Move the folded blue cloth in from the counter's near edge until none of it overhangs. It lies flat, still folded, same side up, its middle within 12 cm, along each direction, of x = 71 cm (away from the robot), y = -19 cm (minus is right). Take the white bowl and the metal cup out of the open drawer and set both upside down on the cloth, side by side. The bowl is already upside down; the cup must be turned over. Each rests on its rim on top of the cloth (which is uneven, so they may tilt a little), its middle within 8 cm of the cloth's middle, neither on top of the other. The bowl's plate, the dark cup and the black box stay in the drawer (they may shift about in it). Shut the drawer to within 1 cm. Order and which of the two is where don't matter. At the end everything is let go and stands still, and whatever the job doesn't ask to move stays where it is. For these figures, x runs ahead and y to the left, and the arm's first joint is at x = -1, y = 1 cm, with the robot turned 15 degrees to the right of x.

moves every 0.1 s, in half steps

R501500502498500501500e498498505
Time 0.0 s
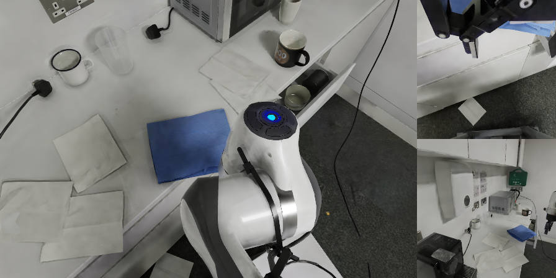C563 R508663292488599496411487457087e545563183

R501502504493502505500e488490519
R505504509484506510500e474478541
R507504519474508518500e459466570
R512502534466512525500e446456603
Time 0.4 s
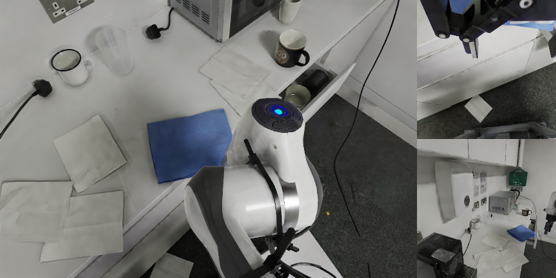C563 R508664291483598490410480461087e542561187

R514502550461514533500e437452638
R514506569459516540500e436454670
R515512588459516547500e439464696
R519520606463518551500e448480716
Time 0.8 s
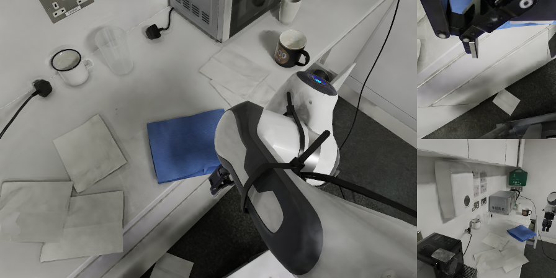C563 R510665298461589476414456475087e535556206

R523528623471520555500e461498729
R532534635479522559500e478520729
R541540643488522560500e495540723
R550544644497522556500e511556708
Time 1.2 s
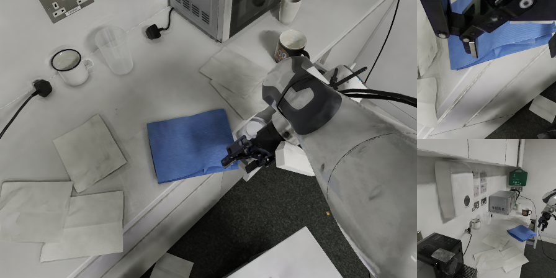C563 R514670315434571475429431491087e531557234

R557546639504520552500e524568689
R558546626508518546500e529574664
R556540609510516539500e532572635
R549532589511512530500e529564604
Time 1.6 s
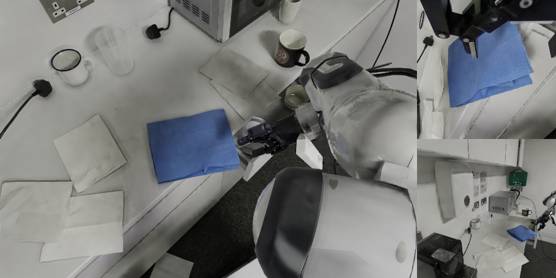C563 R522678331418555486445417496087e535565256

R534518566510508522500e523548570
R519504542507504514500e513530542
R508492527505500509500
R502486518504500505500
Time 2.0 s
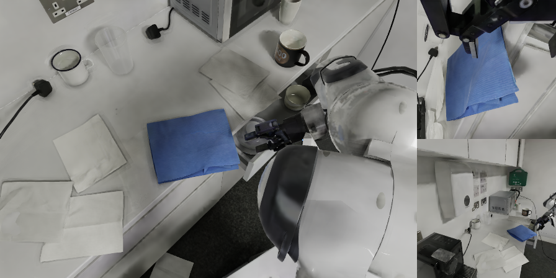C563 R525681336414551489450414496087e537570263

R501484515
R502484512
R502486510
R501490508
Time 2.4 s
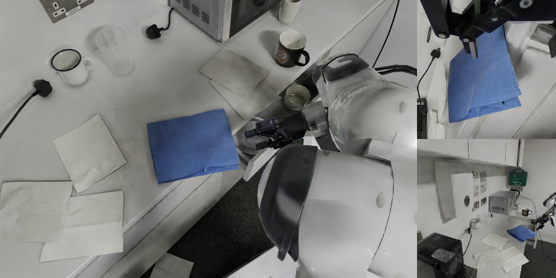C563 R525680338414550490450413495087e537570263

R501494504
hold
hold
hold
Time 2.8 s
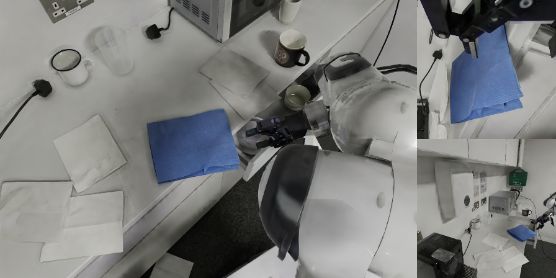C563 R525679338414549490451413495087e537570263

hold
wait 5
R478512499500500500488
R456522497500500500488
R439532495500500500479
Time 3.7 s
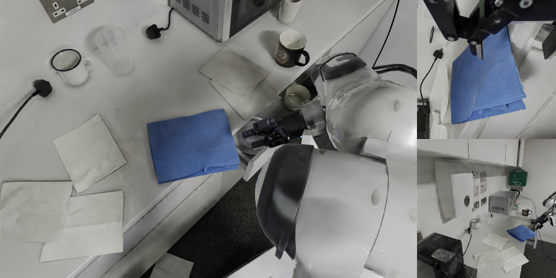C563 R522680338413548489452412495075e536571264

R428540490499500498488
R435542490501502497482
R445538490501502497491
R467526491503504497480
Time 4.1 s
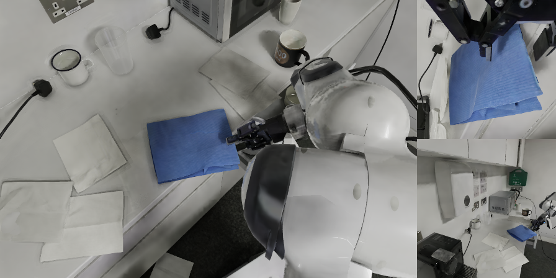C563 R513685338413547488453412495056e533571266

R485516493502504495487
R495510493502504495488
R498508494502504495500
R498506494
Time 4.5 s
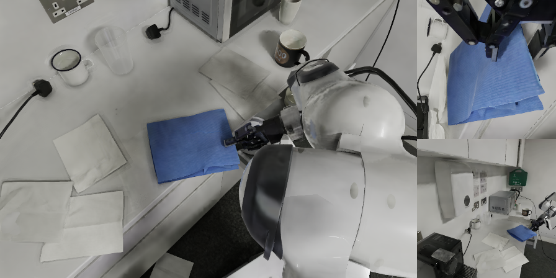C563 R512685338413548488453412495043e533571266

R498506494
R495502493
R495496493
R498492494
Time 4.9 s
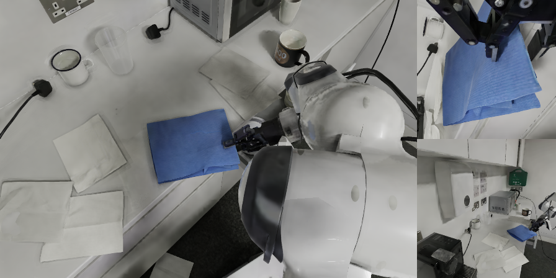C563 R511687337414549489451413495043e532571265

R501492497
R502494499
R502486499501500502485
R503478501499500503485
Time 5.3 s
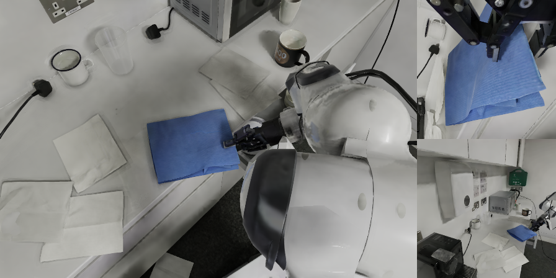C563 R511685337414550490451413494036e533569263

R500468500498500501473
R499460498498500501482
R497458499496502501471
R497460497494506502478
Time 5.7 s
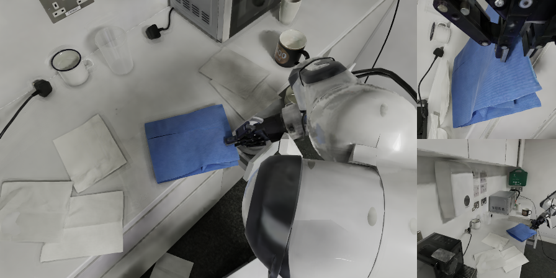C563 R511680338413549492451413493020e533567260

R494468502494516500479
R491478505494526500480
R491486512496536499481
R489492517495542498483
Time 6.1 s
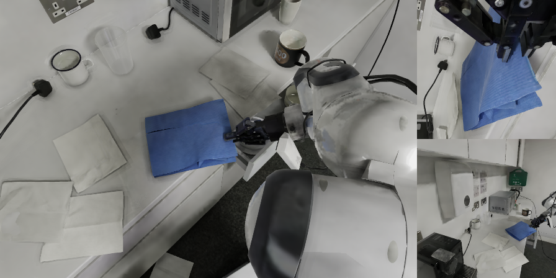C563 R510675339412547503453412499016e533564254

R487496517494546496483
R485498518494546496484
R476500521494548496490
R470502522492548496490
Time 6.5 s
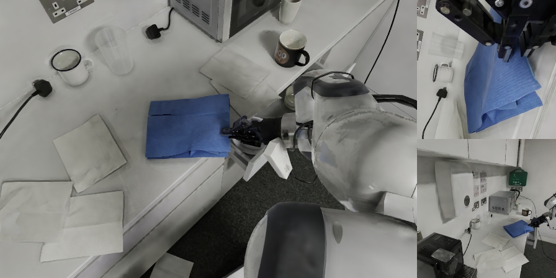C563 R507673342415546524455411510014e531560246

R449508523492542496490
R429510521492538496490
R416514522492534496490
R408516516493522498490
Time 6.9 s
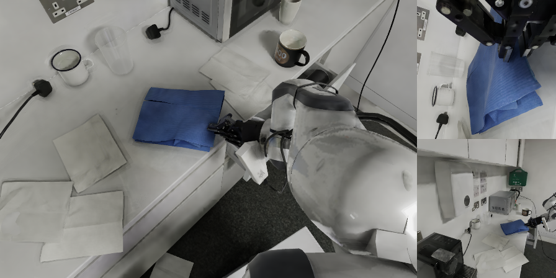C563 R496672346421546540458411518013e528557239

R408518510493512498490
R416518509494504500490
R432520507493500498490
R442522510496500499490
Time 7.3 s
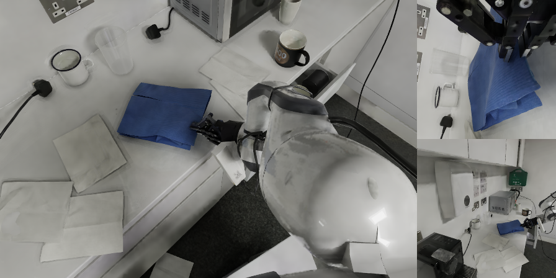C563 R485672346422545543460411521012e526557237

R447524513
R450526516
R455528516497496499490
R459528517
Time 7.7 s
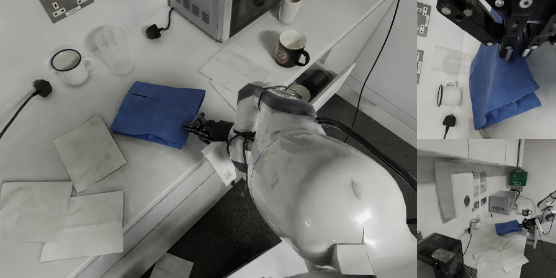C563 R480671346422544544462410521012e524557237

R463532522
R467534527497496499490
R467536531500496500490
R467538533
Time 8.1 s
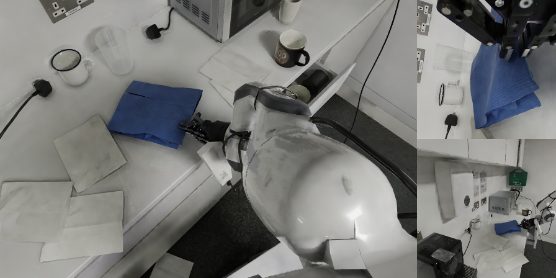C563 R477672347421542545463409521012e524557238

R471536532
R477534530
R480532526497494499490
R481532524
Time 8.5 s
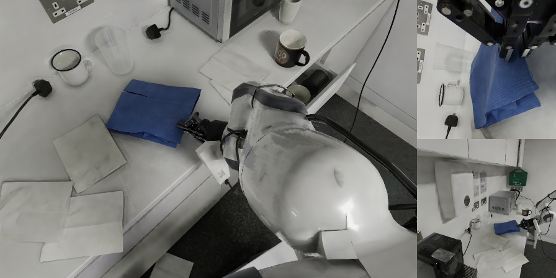C563 R476672348421542545463409520012e523558240

R480530522
R480530522
R483530519
R490530512
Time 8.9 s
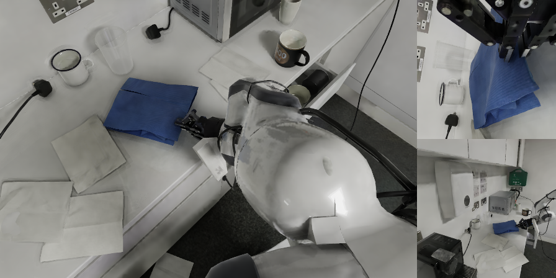C563 R474673351420542544463409520012e522559243

R498526505
R502518499
R503508497
R502500495
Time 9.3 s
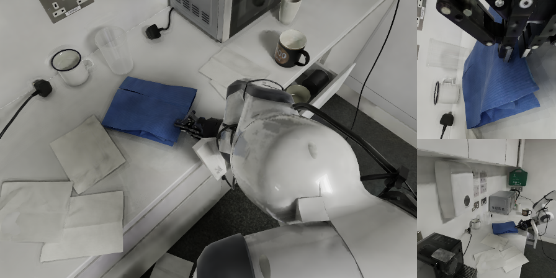C563 R474677352420543542462410521013e521560246

R502494495
R502494495
R502494495
R502494495
R502494495
R502494495
R502494495
R502494495
R502494495500500500523
R502494495500500500523
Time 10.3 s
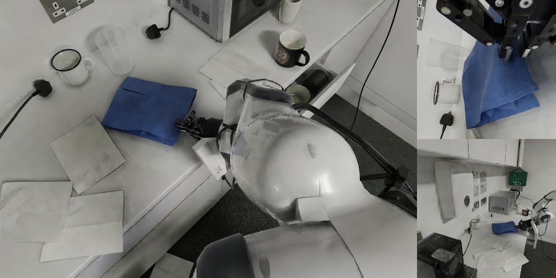C563 R474677352420543542462410521013e521560246

R502494495500500500523
R502490499501502502516
R501486502501502502508
R499486504
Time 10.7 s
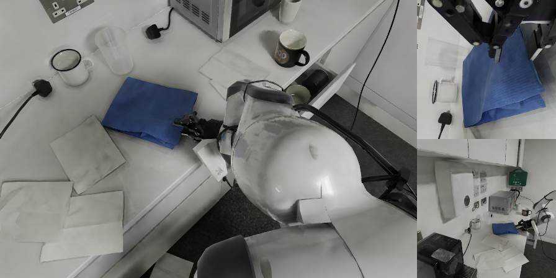C563 R474677351420544542462410521036e521560246

R499490503
R499496503
hold
hold
